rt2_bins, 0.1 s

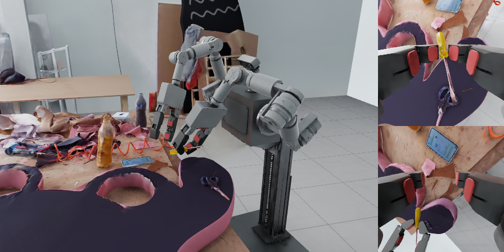R 543 -129 160, 36 21 -91, -77 -48 -42, 106. L 525 130 181, 38 -35 -85, -90 -34 -27, 3. Base. Head 0 36. Camera 1034 1461 831, -36 -87 -34, -93 38 0

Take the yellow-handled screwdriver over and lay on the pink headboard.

0 133 126 126 119 122 138 0 135 147 128 120 130 130 255 128 128 128 128 128
